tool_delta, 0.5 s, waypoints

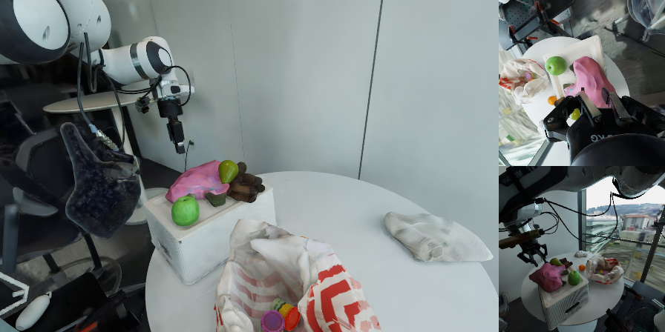R -257 287 763, 9 96 -25, -43 27 86, 45. Camera 596, -3 43 90, 100 8 0

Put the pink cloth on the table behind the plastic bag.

R494501494504498504501
